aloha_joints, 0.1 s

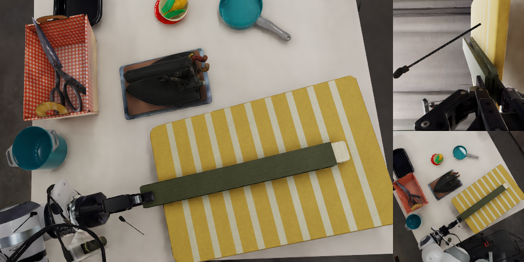R joints 28 38 12 -130 -69 78 81, 405 16 107, 25 -97 1, 1 -1 -100, 16. Camera 441 -209 784, 16 18 -97, 3 -98 -18
[0.487, 0.663, 0.209, -2.262, -1.205, 1.359, 1.419, 0.18]

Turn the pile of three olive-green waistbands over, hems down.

[0.487, 0.663, 0.208, -2.261, -1.203, 1.359, 1.420, 0.05]
